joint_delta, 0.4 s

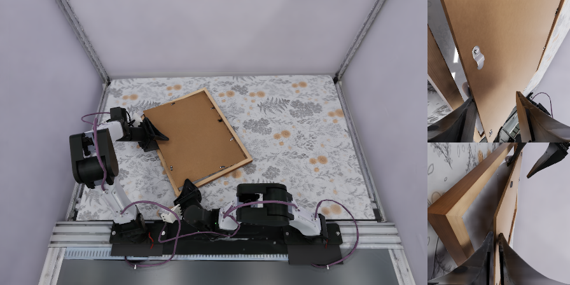R joints 85 129 54 57 48 -71, 176 144 46, 77 59 -23, 26 4 97, 6. L joints 12 107 60 -26 47 -23, 353 251 54, 36 -66 -66, 32 -58 75, 46. Camera -158 19 959, 49 2 -87, 1 -100 -2

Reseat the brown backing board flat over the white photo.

R500504499499493497496 L548531437619676509501
